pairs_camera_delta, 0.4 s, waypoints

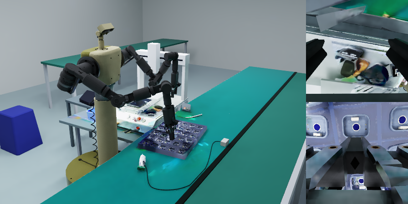R 119 221 1728, 14 95 29, -53 32 -79, 0. L 174 -50 2300, -1 94 35, -33 33 -88, 78. Camera 859, 0 -94 -34

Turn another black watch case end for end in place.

R: position x=+23 y=+19 z=-5 rotation rx=+1.6 ry=+2.4 rz=+2.5 | L: position x=+0 y=+0 z=+0 rotation rx=-0.1 ry=+0.0 rz=+0.0
